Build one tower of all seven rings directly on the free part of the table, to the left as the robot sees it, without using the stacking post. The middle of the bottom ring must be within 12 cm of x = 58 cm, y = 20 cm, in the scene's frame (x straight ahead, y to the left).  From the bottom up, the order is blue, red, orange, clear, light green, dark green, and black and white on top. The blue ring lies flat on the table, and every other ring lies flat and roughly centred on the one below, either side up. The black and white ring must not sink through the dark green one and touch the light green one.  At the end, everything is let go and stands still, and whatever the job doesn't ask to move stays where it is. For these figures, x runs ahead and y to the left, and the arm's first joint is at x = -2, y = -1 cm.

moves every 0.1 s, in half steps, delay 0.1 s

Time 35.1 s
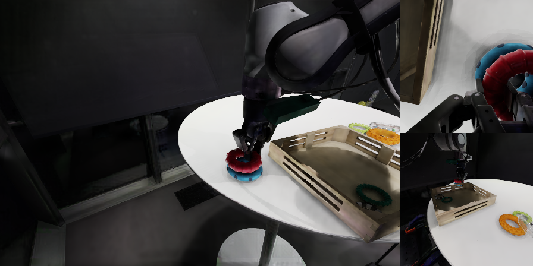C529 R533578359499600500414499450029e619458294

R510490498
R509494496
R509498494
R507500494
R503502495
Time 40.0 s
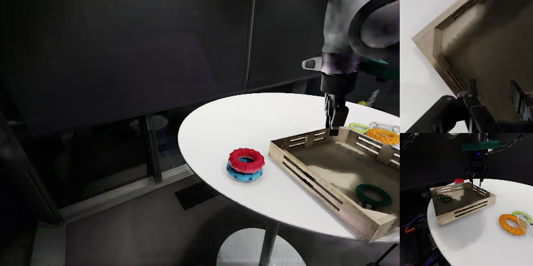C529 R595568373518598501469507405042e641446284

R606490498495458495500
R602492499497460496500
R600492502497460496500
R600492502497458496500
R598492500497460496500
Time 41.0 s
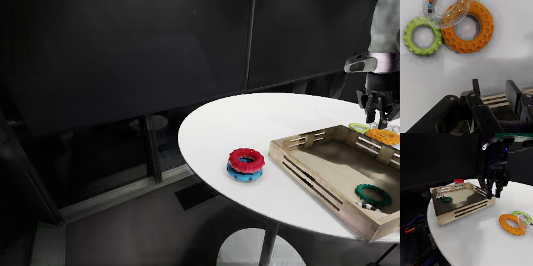C529 R632567380527596505512502401037e650443280

R571496496498466498500
R558496494498470498500
R545496493500476500500
R535500491500482502500
R527504490500486502500
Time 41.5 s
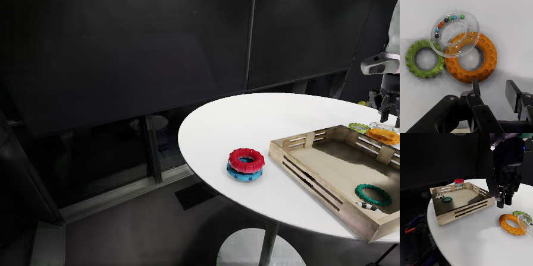C529 R644568382529595508527500404037e653443279

R522506489501488504500
R518508490501488504500
R519510492501488504500
R519510492500490502500
R517510494500490502500
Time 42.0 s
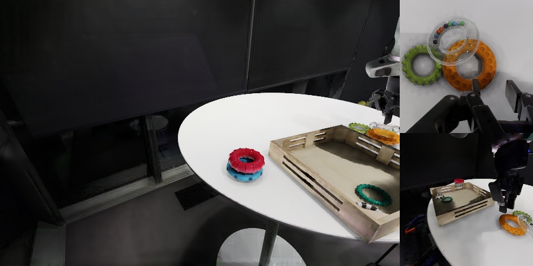C529 R648570382529595509531500405037e653443279

R513508493500492502500
R509506494501492504500
R505504495501494504500
R505502495501494504500
R505502495498494502500
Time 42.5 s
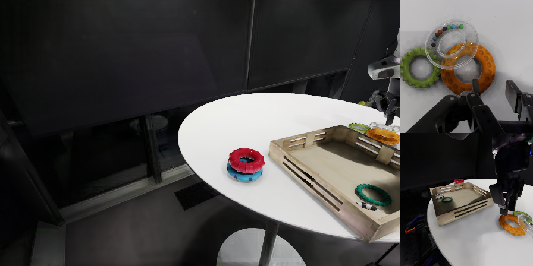C529 R649571382529595510532500405037e654443279

R505502495498494502500
R503502493500494502500
R501500494
R497498495
R497494495
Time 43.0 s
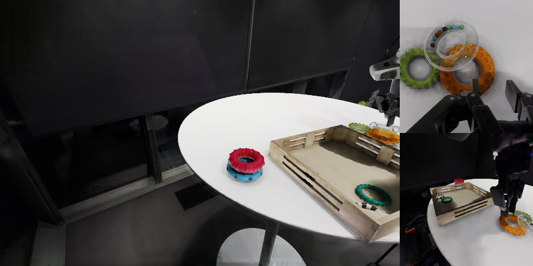C529 R650572381528595510534500406037e654443279

R497492496
R497492496
R499494496
hold
hold
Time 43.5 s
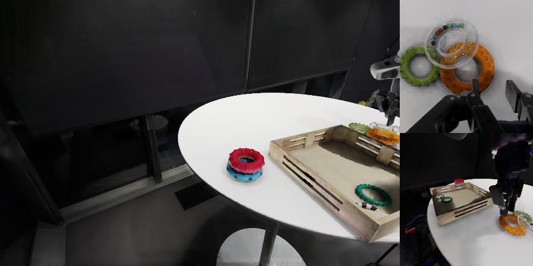C529 R650571381527596511535501406037e654443278

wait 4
R507520503
R511538504
R516554507
R515562513
R513560516
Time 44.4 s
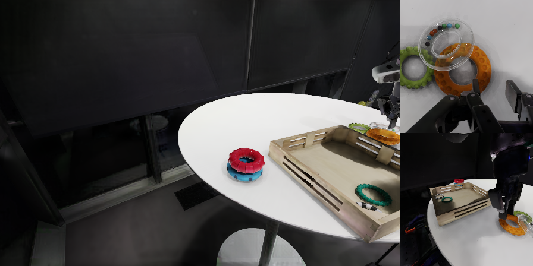C529 R651574380528596510535500407037e654443279

R511554516
R510538516
R508532517
R508528517
R508528517
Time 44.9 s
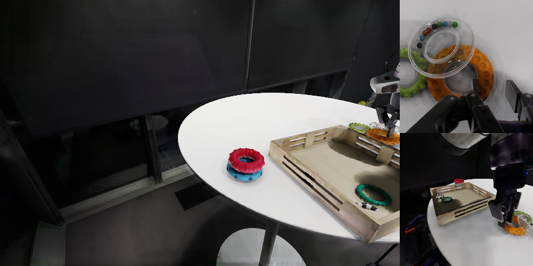C529 R653580380527596510537499407037e653444284

R507526515502506502500
R507528515502506502500
R507530515
R505528515
R503524514
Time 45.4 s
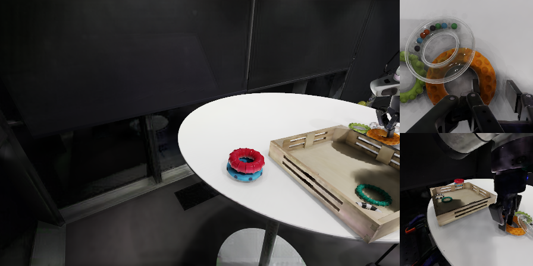C529 R654583380527596510536499407037e653445286

R503520514
R501514514
R501512516
R501512516504504499463
R501510514504504499463
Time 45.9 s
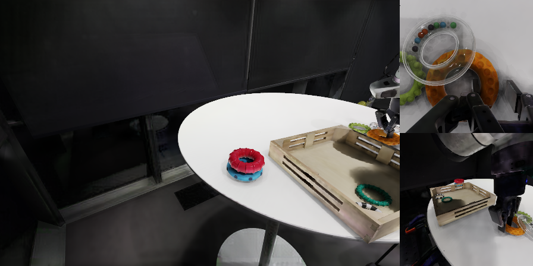C529 R654584381527596509536499407035e653445287

R500508512502502498466
R497502507502502498474
R497502507500500498475
R497502505500500500475
R496502503
